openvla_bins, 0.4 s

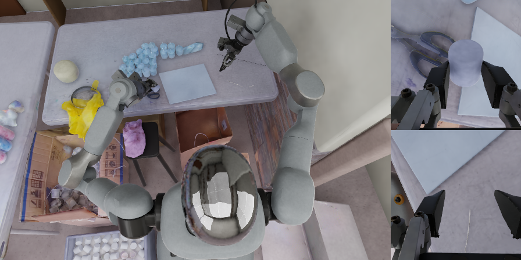R 128 -305 1156, -37 41 84, 30 -80 52, 57. L -196 -204 1149, 23 -23 95, 72 -62 -32, 35. Camera 1064, -1 -36 -93

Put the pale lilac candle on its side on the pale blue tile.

142 135 120 104 147 156 146 173 119 137 96 154 88 64
